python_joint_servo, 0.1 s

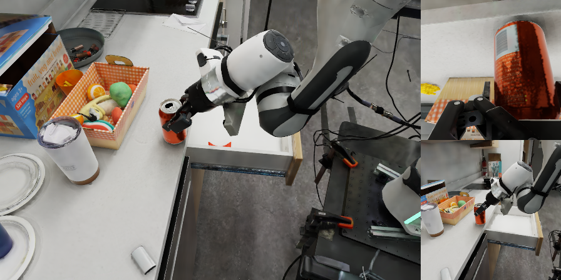R joints 31 20 -28 -137 -28 202 29, 644 105 271, 68 11 -72, -16 99 0, 76. Camera 341 538 809, 26 -58 -77, -91 -40 0
arm.servo_j([0.534, 0.345, -0.488, -2.390, -0.490, 3.518, 0.511])
arm.gripper.move(0.076)

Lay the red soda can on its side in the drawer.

arm.servo_j([0.532, 0.342, -0.485, -2.389, -0.491, 3.512, 0.511])
arm.gripper.move(0.065)
